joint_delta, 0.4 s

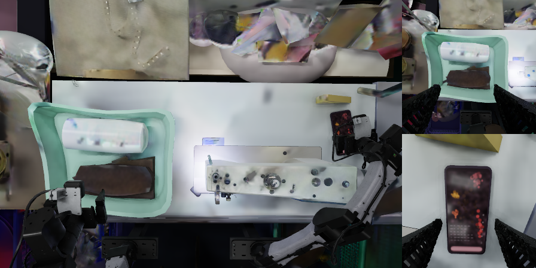R joints -41 145 128 -63 -13 -51, 425 -556 23, 27 6 -96, 20 -98 -1, 93. L joints 13 76 99 -83 5 11, 275 289 316, 49 2 -87, 0 -100 -2, 94. Camera 462 -12 1098, -3 -1 -100, 1 -100 1

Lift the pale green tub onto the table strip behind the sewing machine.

R530443530426494541473 L532499475524519523471
